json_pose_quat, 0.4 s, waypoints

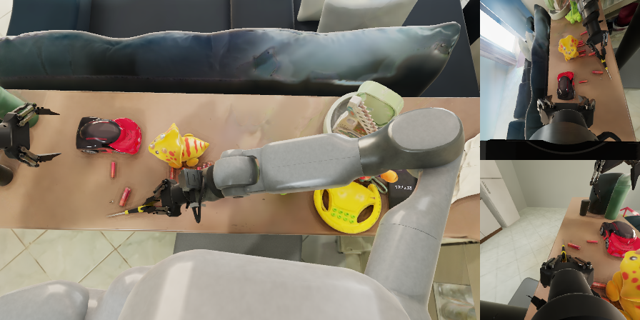R 208 239 16, -26 75 -61, 95 32 -2, 14. L 335 429 157, 40 -30 -86, -91 -8 -40, 89. Camera 115 -18 892, 28 3 -96, 13 -99 0
{"right": {"position": [0.208, 0.239, 0.016], "rotation": [0.364, -0.528, -0.725, -0.251], "gripper": 0.014}, "left": {"position": [0.335, 0.429, 0.157], "rotation": [0.035, -0.688, 0.677, -0.259], "gripper": 0.089}}

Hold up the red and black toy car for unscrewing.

{"right": {"position": [0.209, 0.240, 0.016], "rotation": [0.365, -0.525, -0.726, -0.253], "gripper": 0.000}, "left": {"position": [0.334, 0.433, 0.163], "rotation": [0.035, -0.688, 0.676, -0.260]}}
